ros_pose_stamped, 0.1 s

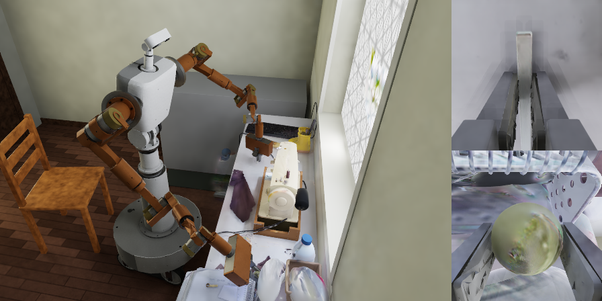R 643 -497 101, 61 19 -77, -22 97 6, 30. L 431 322 13, 2 8 -100, -96 29 0, 5. Camera 791 -1241 1163, -28 78 -56, 94 34 0
right_pose: {position: {x: 0.6426, y: -0.4971, z: 0.1014}, orientation: {x: -0.096, y: 0.935, z: 0.067, w: 0.336}}
right_gripper: {position: 0.0298}
left_pose: {position: {x: 0.4309, y: 0.3215, z: 0.0126}, orientation: {x: -0.594, y: 0.803, z: 0.025, w: 0.033}}
left_gripper: {position: 0.0052}

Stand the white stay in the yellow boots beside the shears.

right_pose: {position: {x: 0.6045, y: -0.4857, z: 0.1313}, orientation: {x: -0.130, y: 0.914, z: 0.083, w: 0.374}}
right_gripper: {position: 0.0187}
left_pose: {position: {x: 0.4287, y: 0.3174, z: 0.0154}, orientation: {x: -0.640, y: 0.767, z: 0.027, w: 0.032}}
left_gripper: {position: 0.0009}
